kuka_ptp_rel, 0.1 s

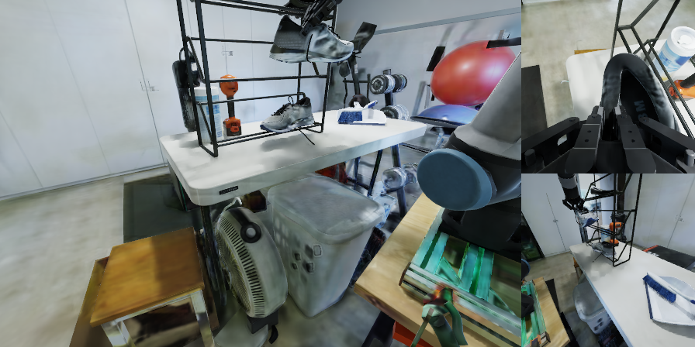R joints -205 -103 94 -87 -51 -88, 498 83 366, 34 53 -78, 89 -45 8, 9. Camera 52 653 260, 68 -59 -43, -67 -75 -2

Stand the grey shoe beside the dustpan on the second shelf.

PTP_REL {A1 3.57, A2 1.01, A3 0.72, A4 -5.37, A5 -0.58, A6 4.97}
GRIP(0.1)
